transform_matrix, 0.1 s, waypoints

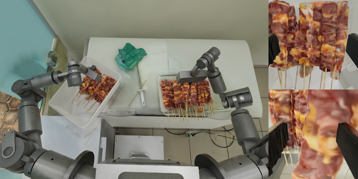R 493 -295 222, 0 1 -100, 10 -99 -1, 47. L 531 320 245, 22 -14 -97, -51 -86 1, 69. Camera 72 42 1310, 32 1 -95, 2 -100 0
right matrix: 0.995 0.100 -0.003 0.493 0.100 -0.995 0.006 -0.295 -0.003 -0.006 -1.000 0.222; gripper: 0.047
left matrix: 0.835 -0.506 0.218 0.531 -0.485 -0.863 -0.143 0.320 0.261 0.014 -0.965 0.245; gripper: 0.069

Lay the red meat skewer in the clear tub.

right matrix: 0.995 0.101 -0.006 0.493 0.101 -0.995 -0.002 -0.295 -0.006 0.001 -1.000 0.222; gripper: 0.041
left matrix: 0.825 -0.520 0.221 0.497 -0.500 -0.854 -0.142 0.081 0.263 0.007 -0.965 0.234
